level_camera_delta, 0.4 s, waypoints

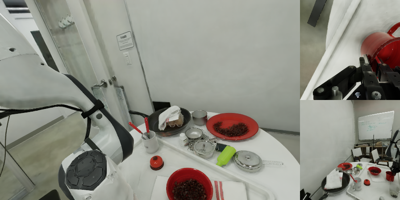R -145 509 230, 4 99 13, 32 -13 94, 7. Camera 578, -9 38 92, 97 24 0

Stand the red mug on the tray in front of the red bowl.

R496501498500500500536
